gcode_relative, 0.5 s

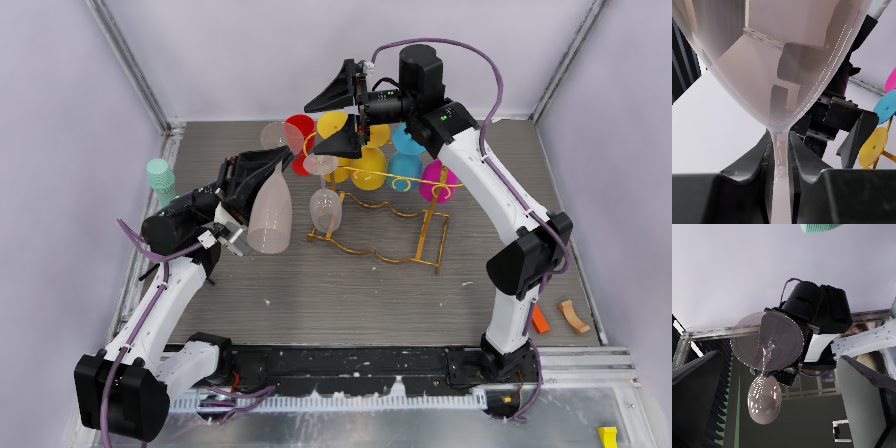R 313 65 448, -4 100 -6, -11 -7 -99, 86. L 229 114 473, 11 -91 41, -18 -42 -89, 8. Camera -170 25 965, 50 2 -87, -1 -100 -2

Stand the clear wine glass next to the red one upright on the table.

T1 G91 G1 X-5.9 Y-16.0 Z-2.8 A-2.2 B-8.6 C-4.6 S87.0
T2 G91 G1 X50.7 Y20.1 Z-32.3 A-4.7 B10.9 C8.2 S0.3
